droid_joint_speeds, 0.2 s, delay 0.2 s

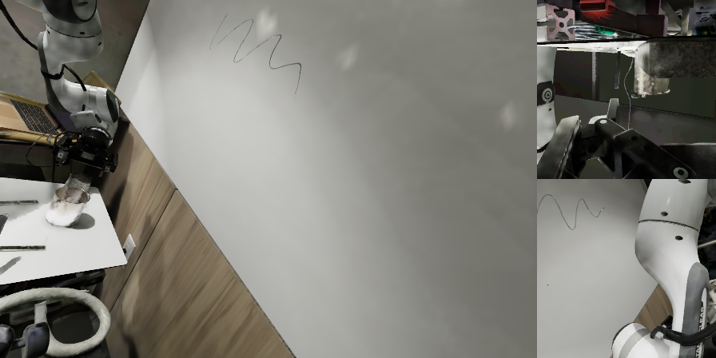R joints 53 60 -10 -83 -22 66 155, 373 184 106, -35 -92 -15, 94 -35 -5, 85. Camera 151 -461 509, 84 49 -25, 54 -65 54

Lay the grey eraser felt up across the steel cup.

[0.10, 0.11, -0.14, 0.04, 0.12, 0.08, -0.06, 0.05]
